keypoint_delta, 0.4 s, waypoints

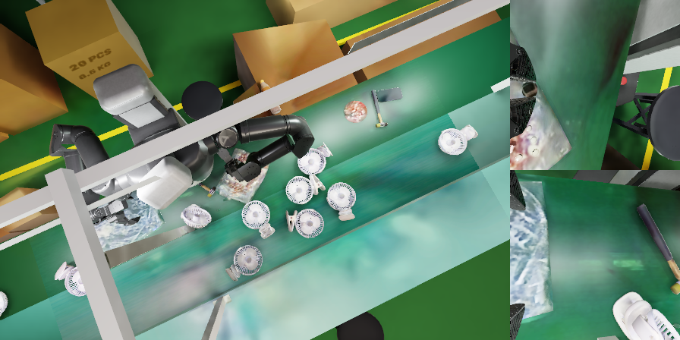R -581 1260 -21, 32 94 14, 42 0 -91, 92. L -141 1389 223, -26 91 33, 78 0 62, 15. Camera 1441, 0 99 13, 100 0 0

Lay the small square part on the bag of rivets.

R500500500 L563493442457501462494501469
